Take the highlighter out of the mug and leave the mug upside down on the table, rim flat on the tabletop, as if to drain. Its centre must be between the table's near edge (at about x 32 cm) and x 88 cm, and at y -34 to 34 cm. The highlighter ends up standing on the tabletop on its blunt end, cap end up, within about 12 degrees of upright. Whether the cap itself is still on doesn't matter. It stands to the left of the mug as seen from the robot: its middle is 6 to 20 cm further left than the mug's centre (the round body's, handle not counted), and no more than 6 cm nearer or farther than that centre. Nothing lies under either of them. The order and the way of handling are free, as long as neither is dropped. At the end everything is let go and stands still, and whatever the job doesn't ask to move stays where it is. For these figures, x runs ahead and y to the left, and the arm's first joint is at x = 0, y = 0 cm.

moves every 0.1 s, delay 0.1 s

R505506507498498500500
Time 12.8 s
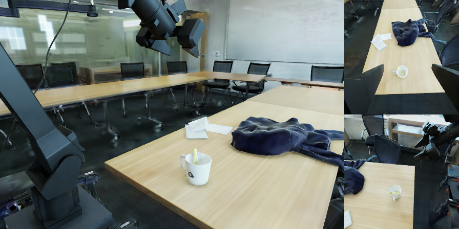C517 R509504398551564558574503433087

R510512514495496501500
R516523524491492502500
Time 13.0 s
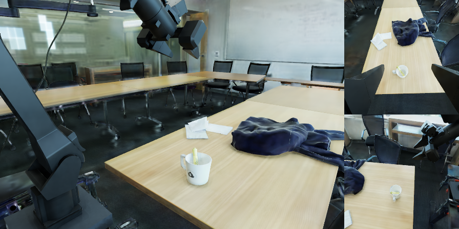C517 R511507401549566557576501435086

R520529531488489501500
R522543536484484502500
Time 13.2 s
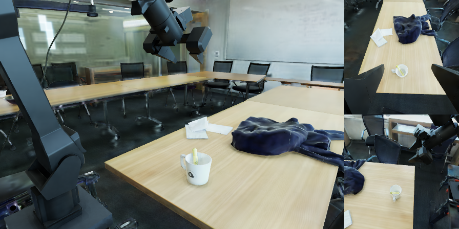C517 R514511405545570556579499439086

R523550539482481503500
R519559536482477505500
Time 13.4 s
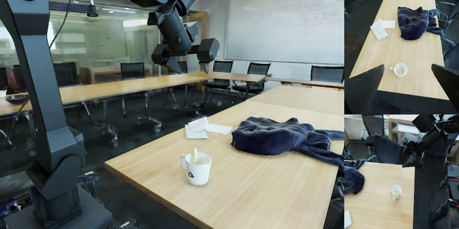C517 R519523414534579551588493452086

R515562532482475506500
R510567527483474508500
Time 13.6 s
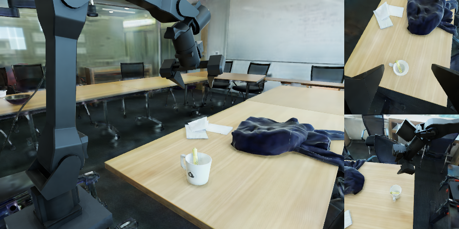C517 R522536421522586546595493469086

R507568524484474508500
R503567518487476509500
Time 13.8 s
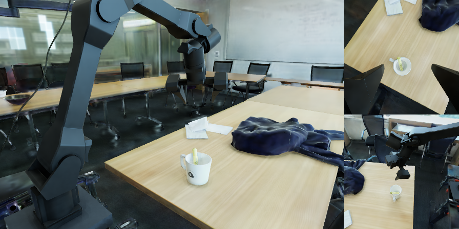C517 R524550425508592539599496487086

R501563513490477509500
R499551509494482508500
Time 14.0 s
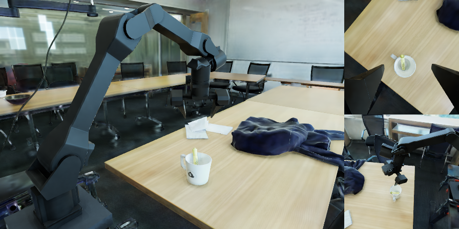C517 R524560428499594534600501500086

R499543506495487506500
R499530504497492504500
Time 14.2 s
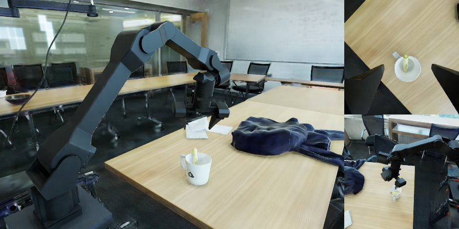C517 R523572429488595528599508513086

R499519503499494502500
R500508501
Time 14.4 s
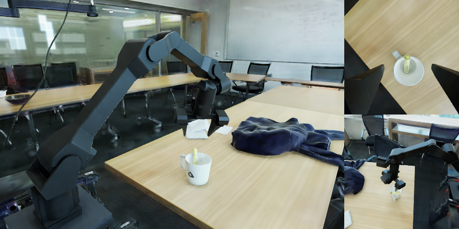C517 R523575429486595527598510517086

R501502501
hold
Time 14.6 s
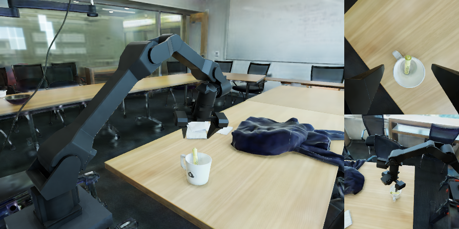C517 R523577430485595527598511519086

hold
hold
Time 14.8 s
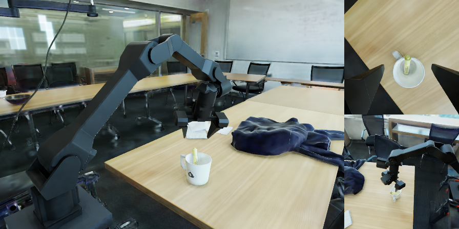C517 R523577430485595527598511519086

R501500502500502498460
R502502503500503495460
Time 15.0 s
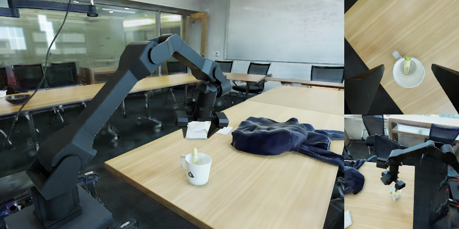C517 R523577430485595527598510518072

R503505505501505491460
R504507508502506488481
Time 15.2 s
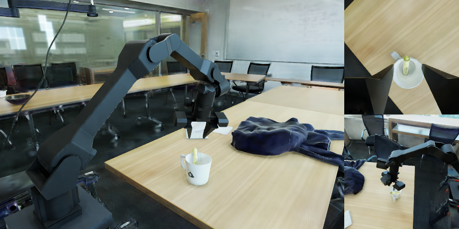C517 R523578430489596527598506516040

R505508509504509486500
R505509509505511484500
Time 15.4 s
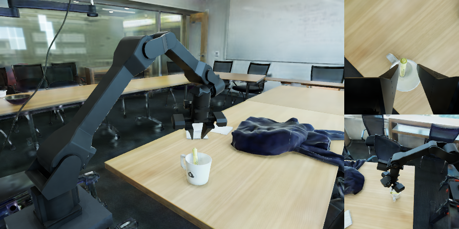C517 R524579432499596529599497512032

R504509509507512484500
R504509509508513484500
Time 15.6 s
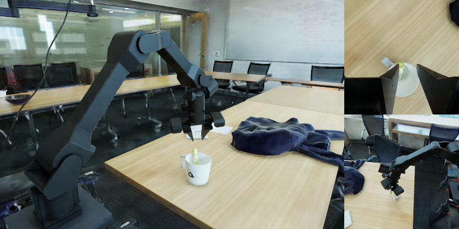C517 R525582434516593532598483502031

R503509506510513485500
R501510505511513486500
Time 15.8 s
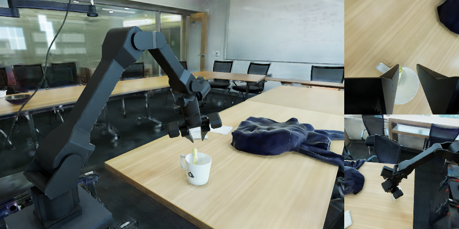C517 R525583435525590535597475495031

R499509502512513488500
R497509501513512489500
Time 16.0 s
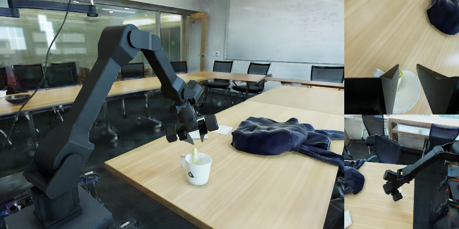C517 R525586436540583540592465482031

R496510497513512489500
R495510496514512489500
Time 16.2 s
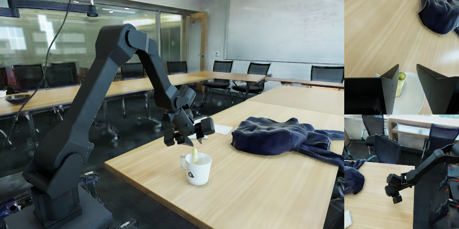C517 R525587436550575544587459472031

R496510494512511492500
R496509493511509494500
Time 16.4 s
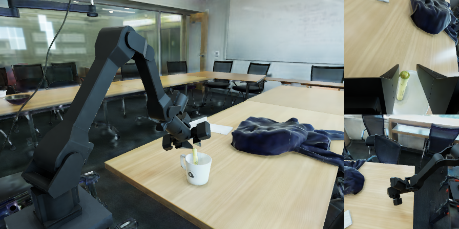C517 R524589435558567546581456461031

R498508495508506496500
R498508496506504497500
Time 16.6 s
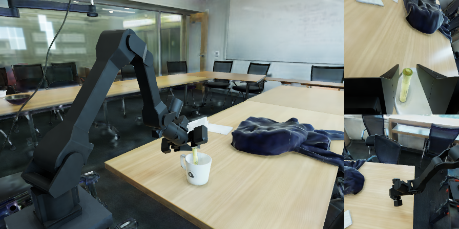C517 R523591434562563547578456455031

R501505498504503498500
R502504499502502499500
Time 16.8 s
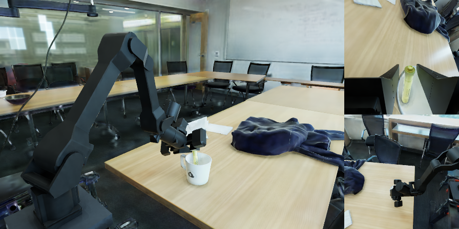C517 R523592434564560547576456452031

R501502500
hold
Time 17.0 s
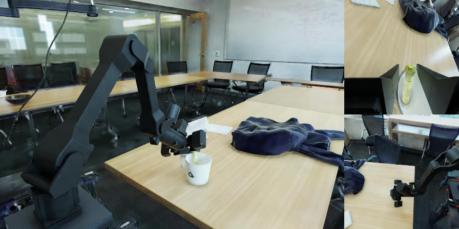C517 R524593434564560547576456452031

hold
hold
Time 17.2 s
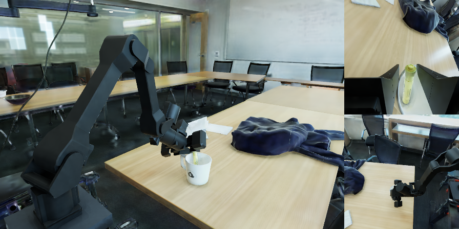C517 R524593434564560547576456452031

R501500498500500500496
R503498498
R502499499500500500492
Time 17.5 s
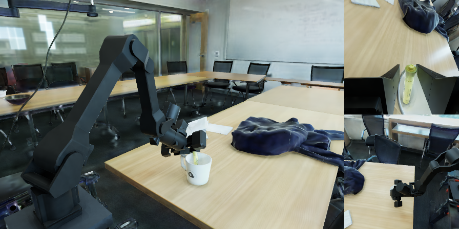C517 R524593433564560547576457452026

R500499500500500500492
R500499500500500500492
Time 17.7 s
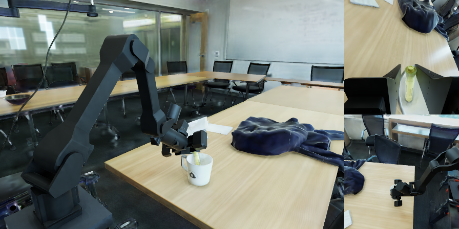C517 R524593433564560547576457451022

R500500500500500500492
R500500500500500500495
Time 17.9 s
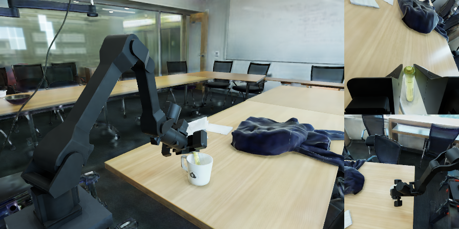C517 R524593433564560548576457452017

R500500500500500500493
R499501499500500500495
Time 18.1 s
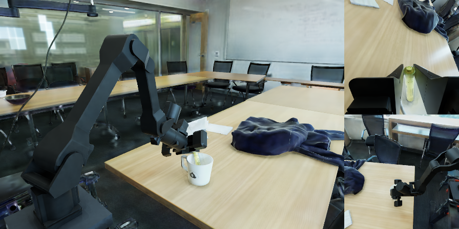C517 R524593433564560548576457452016

R500500500500500500495
R500495501501500500506
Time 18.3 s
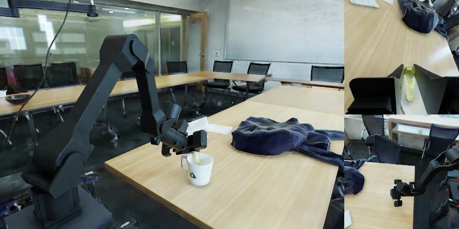C517 R524593433564560548576457451015

R500489502
R500483502502499501500
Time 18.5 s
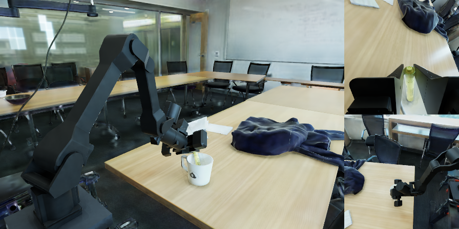C517 R524592433564560548576457451015

R501479503503499501500
R500468503506497502500
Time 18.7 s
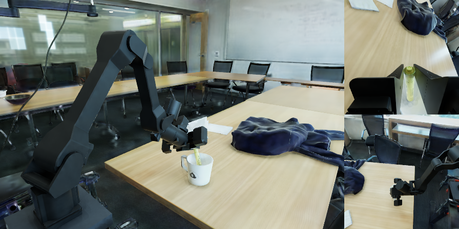C517 R524588434564560549576458451015

R500458503509496503500
R498452506512494503500
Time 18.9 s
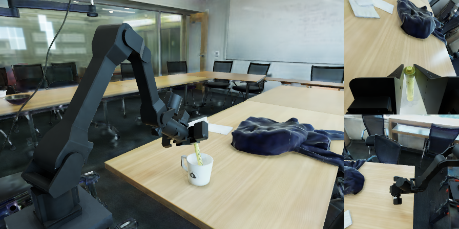C517 R524582435562558552578461451015

R495451510515493504500
R488464525518492504500
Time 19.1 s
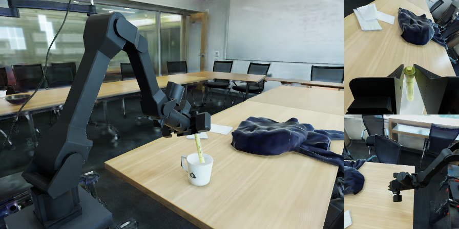C517 R524570437558553562581469451015

R482477539520491504500
R475491546519491504500
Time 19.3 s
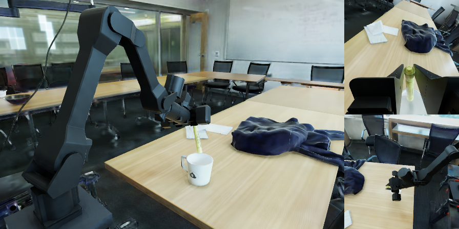C517 R521565444552546572585479452015

R474498546517492505500
R473511542515492505500
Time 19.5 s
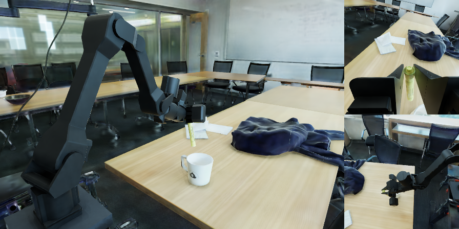C517 R516565453547538580588487454015

R474519539514492505500
R479529529511494504500
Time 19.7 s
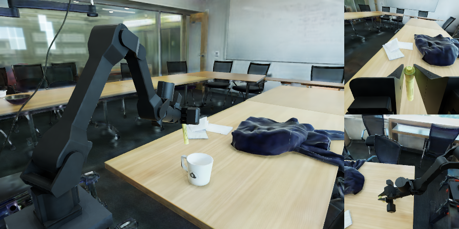C517 R511569461541532585591494458015

R483535520508496503500
R490533510504498501500
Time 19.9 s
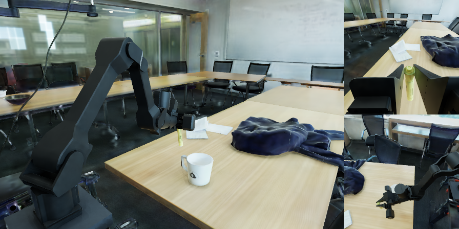C517 R507576465538528588592499461015

R494530504502499501500
R498521501
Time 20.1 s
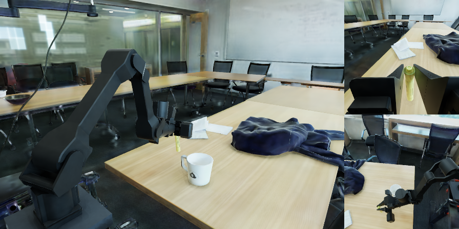C517 R506581466537527589592500461015

R499516500
R499507500
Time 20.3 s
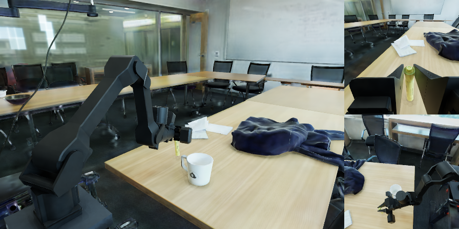C517 R506586466537527589592500461015

R499502501
hold
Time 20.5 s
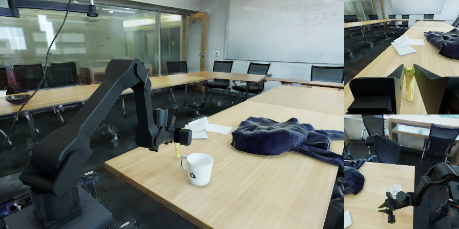C517 R506587466537527589592500461015

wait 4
R500501500500500502500
R501503500500500504500
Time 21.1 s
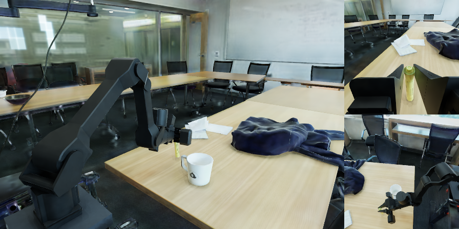C517 R506587466537527589592501461015

R500504500499500506500
R500505500498500506500
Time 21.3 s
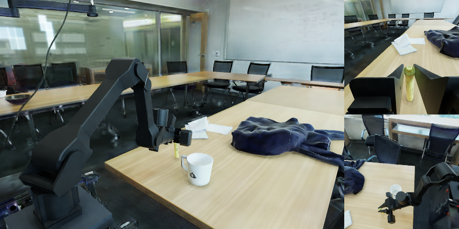C517 R506588466536529589592504461015

R500504501499500504500
R501503500
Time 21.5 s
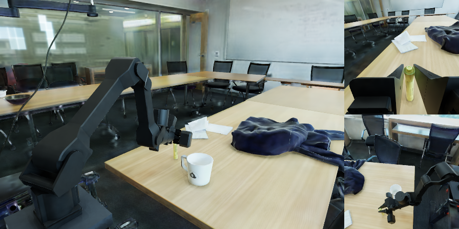C517 R505589466535531588592507461015

R500503500
R500504500
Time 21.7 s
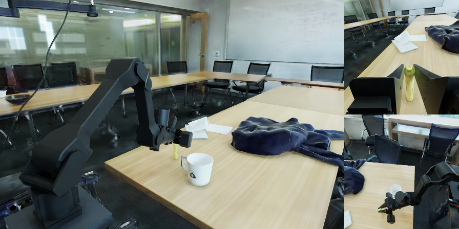C517 R506589466535531588592507461015

R500505500
R500500500
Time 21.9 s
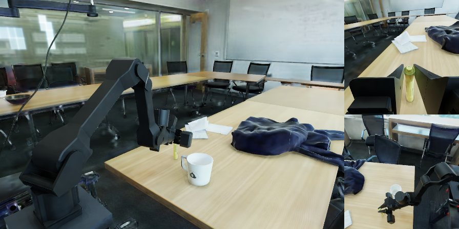C517 R506589466535530589592507461015

R500500500
hold
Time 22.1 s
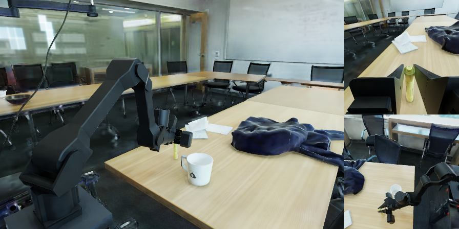C517 R506589466535530589592507461015

hold
hold
